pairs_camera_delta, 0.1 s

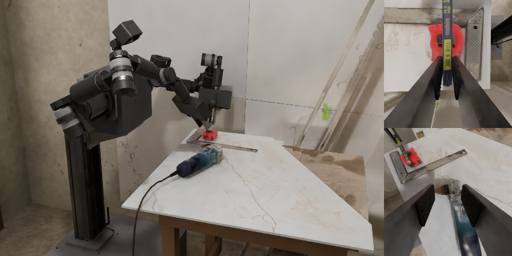R 50 -13 1889, 44 63 63, 65 26 -71, 38. L 98 -31 2196, -13 99 0, -94 -12 31, 12. Camera 806, 0 -94 -34

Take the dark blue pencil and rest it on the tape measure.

R: position x=+1 y=+3 z=+0 rotation rx=+0.0 ry=-0.1 rz=+0.3 grip=-1 | L: position x=+1 y=+8 z=+1 rotation rx=-0.3 ry=+0.2 rz=+0.1 grip=-12
